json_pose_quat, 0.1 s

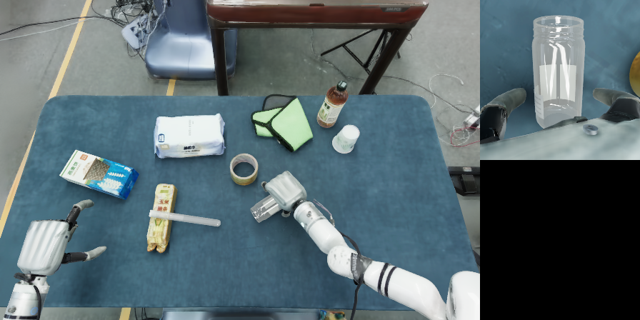R 445 -135 34, -6 15 -99, 84 55 4, 79, tips -5 81 139, -10 148 145, -19 82 91, -37 86 78, -52 84 64. L 332 328 214, 49 -39 -78, 87 23 44, 94, tips -39 68 141, -41 151 157, -7 82 92, 3 93 75, 22 93 73. Camera 201 -33 895, 41 1 -91, 0 -100 -1
{"right": {"position": [0.445, -0.135, 0.034], "rotation": [0.062, -0.474, -0.877, -0.054], "gripper": 0.079, "thumb": [-0.005, 0.081, 0.139], "index": [-0.010, 0.148, 0.145], "middle": [-0.019, 0.082, 0.091], "ring": [-0.037, 0.086, 0.078], "little": [-0.052, 0.084, 0.064]}, "left": {"position": [0.332, 0.328, 0.214], "rotation": [0.332, 0.622, 0.709, 0.016], "gripper": 0.094, "thumb": [-0.039, 0.068, 0.141], "index": [-0.041, 0.151, 0.157], "middle": [-0.007, 0.082, 0.092], "ring": [0.003, 0.093, 0.075], "little": [0.022, 0.093, 0.073]}}

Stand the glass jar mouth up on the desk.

{"right": {"position": [0.444, -0.134, 0.036], "rotation": [0.052, -0.475, -0.877, -0.044], "gripper": 0.086}}
